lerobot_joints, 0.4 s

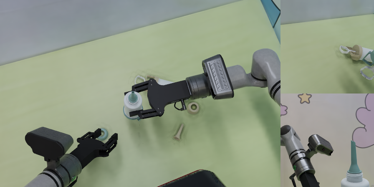R joints 23 107 -103 -40 -47 -84 57, 323 -22 210, 14 99 -1, 99 -14 1, 42. L joints 4 -107 104 109 -60 -64 21, 294 69 113, 35 -65 -67, -63 -70 35, 43. Camera 125 43 1007, 26 -11 -96, -39 -92 0
{"right_j1.pos": 23.1, "right_j2.pos": 107.1, "right_j3.pos": -102.7, "right_j4.pos": -40.0, "right_j5.pos": -47.1, "right_j6.pos": -84.4, "right_j7.pos": 57.4, "right_grip.pos": 67, "left_j1.pos": 4.1, "left_j2.pos": -107.3, "left_j3.pos": 104.5, "left_j4.pos": 109.4, "left_j5.pos": -60.0, "left_j6.pos": -64.2, "left_j7.pos": 21.2, "left_grip.pos": 70}

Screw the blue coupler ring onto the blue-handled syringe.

{"right_j1.pos": 23.1, "right_j2.pos": 107.1, "right_j3.pos": -102.7, "right_j4.pos": -40.0, "right_j5.pos": -47.1, "right_j6.pos": -84.4, "right_j7.pos": 57.4, "right_grip.pos": 0, "left_j1.pos": -5.9, "left_j2.pos": -112.7, "left_j3.pos": 109.7, "left_j4.pos": 112.4, "left_j5.pos": -37.2, "left_j6.pos": -78.7, "left_j7.pos": -6.1, "left_grip.pos": 70}
